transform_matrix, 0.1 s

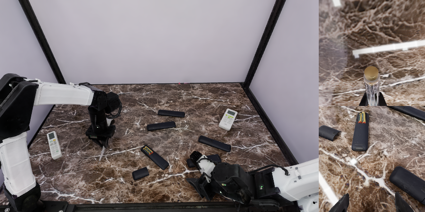R 129 -130 50, 54 60 -59, 75 -66 1, 57. L 253 232 36, -17 1 -99, -9 -100 1, 13. Camera -174 -20 663, 73 3 -68, 4 -100 -1
right matrix: 0.382 0.750 0.540 0.129 0.448 -0.661 0.602 -0.130 0.808 0.013 -0.588 0.050; gripper: 0.057
left matrix: 0.981 -0.087 -0.172 0.253 -0.087 -0.996 0.010 0.232 -0.172 0.005 -0.985 0.036; gripper: 0.013

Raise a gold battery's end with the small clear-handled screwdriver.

right matrix: 0.377 0.752 0.541 0.130 0.431 -0.660 0.615 -0.126 0.820 0.002 -0.573 0.055; gripper: 0.058
left matrix: 0.968 -0.097 -0.230 0.236 -0.093 -0.995 0.028 0.245 -0.231 -0.005 -0.973 0.020; gripper: 0.000
